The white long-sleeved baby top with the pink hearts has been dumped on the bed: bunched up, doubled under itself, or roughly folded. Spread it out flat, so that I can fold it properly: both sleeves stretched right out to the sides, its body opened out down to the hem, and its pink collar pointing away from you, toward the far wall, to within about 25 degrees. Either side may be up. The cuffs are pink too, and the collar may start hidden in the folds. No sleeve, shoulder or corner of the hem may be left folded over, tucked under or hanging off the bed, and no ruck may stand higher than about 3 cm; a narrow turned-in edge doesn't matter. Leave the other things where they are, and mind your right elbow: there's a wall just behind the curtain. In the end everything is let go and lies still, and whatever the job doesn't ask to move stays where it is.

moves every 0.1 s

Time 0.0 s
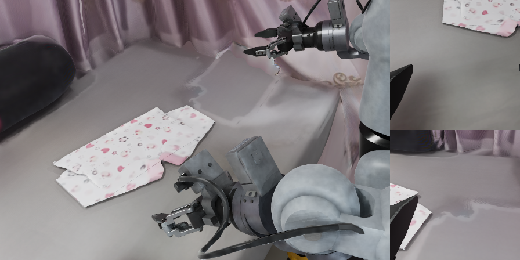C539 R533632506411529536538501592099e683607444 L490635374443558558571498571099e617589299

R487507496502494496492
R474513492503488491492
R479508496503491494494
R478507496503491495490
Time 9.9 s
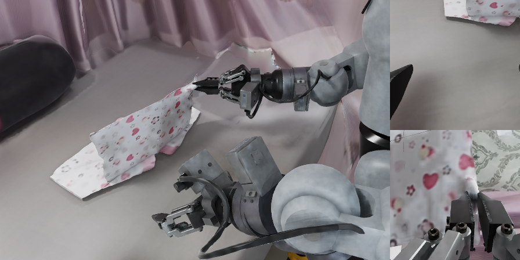C539 R499634459400501503499401513009e653612496 L490635374443558558571498571099e617589299

R523520489503498505492
R522523488503498503492
R514517493e511502489
R511514494e511502488
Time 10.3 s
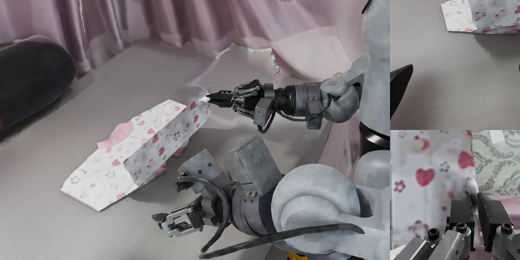C539 R505640455400497501503400509009e657612492 L490635374443558558571498571099e617589299

R510512496
R510513495
R508511495
R506509495
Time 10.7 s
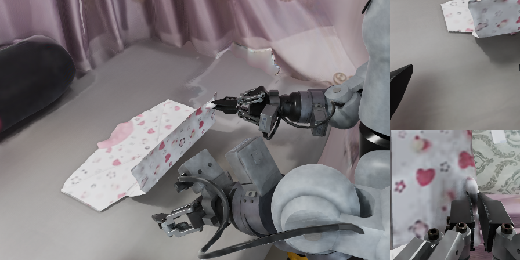C539 R508644453400497501503400509009e660613490 L490635374443558558571498571099e617589299

R506508496
R506507496e507502490
R506508496e508502489
R505508498
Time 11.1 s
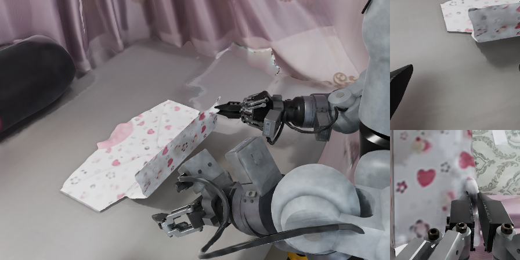C539 R510646452400497501503400509009e661613487 L490635374443558558571498571099e617589299

R503505499
R502503499
R501502500
R501502500
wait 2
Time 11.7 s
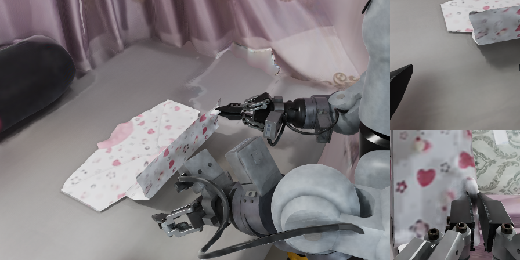C539 R511647452400497501503400509009e662613487 L490635374443558558571498571099e617589299

R507504497500499500492
R514506495500498500492
R516508495
R514507495500498499492
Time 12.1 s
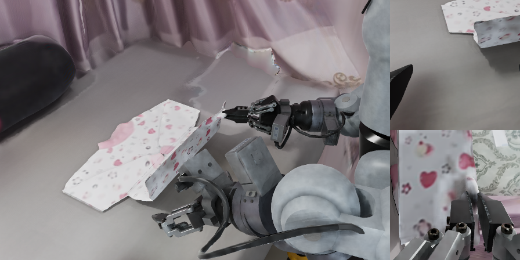C539 R515648450400497500503401510009e664612487 L490635374443558558571498571099e617589299

R511506496
R507504498
R506503498500498500492
R507503497
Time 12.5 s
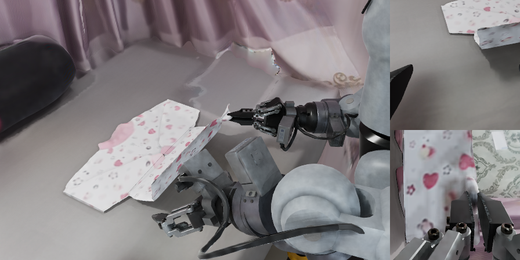C539 R518649449400497498503401510009e666611488 L490635374443558558571498571099e617589299

R508505498
R508505497
R507504497500498500492
R505503498
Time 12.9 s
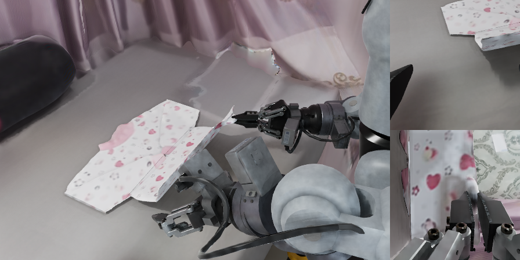C539 R520650448400496496503401510009e667610488 L490635374443558558571498571099e617589299

R502502500e503499498
R501501499e503500497
hold
hold
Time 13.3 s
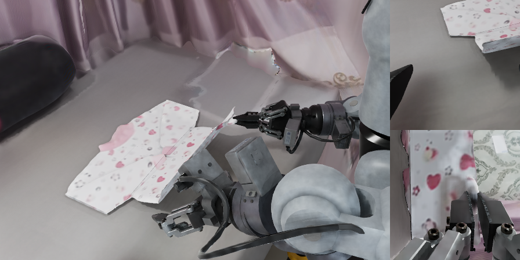C539 R521651448400496496503401510009e667610487 L490635374443558558571498571099e617589299

hold
R501503500
R502506499
R503507498
R504507497
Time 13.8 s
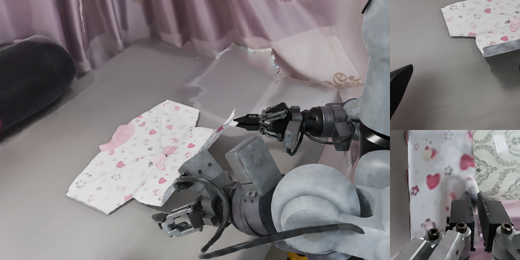C539 R521653448400497496503401510009e667610487 L490635374443558558571498571099e617589299

R503506497
R502504498500500499530
R501501499500500500530
R501500499500500500524
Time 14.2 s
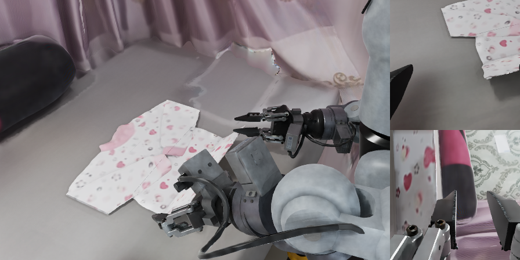C539 R522654448400497496503401510033e667611486 L490635374443558558571498571099e617589299

R500500499500500500508
hold
hold
hold
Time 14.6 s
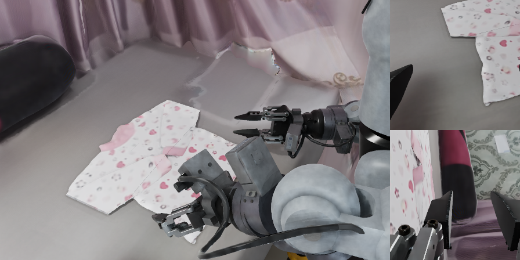C539 R522654448400497496503401510038e667611486 L490635374443558558571498571099e617589299

hold
hold
hold
hold
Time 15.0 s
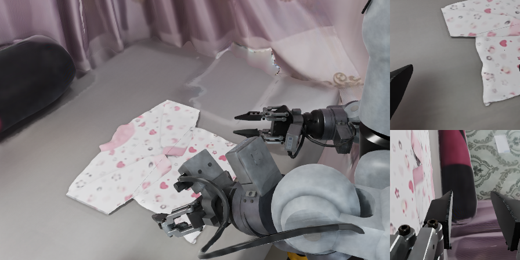C539 R522654448400497496503401510038e667611486 L490635374443558558571498571099e617589299

hold
hold
R498501503497501499500 L498505514499504500490
R495502506495503498500 L496510528498508500490
R494501507494503497500 L495512536498511499493
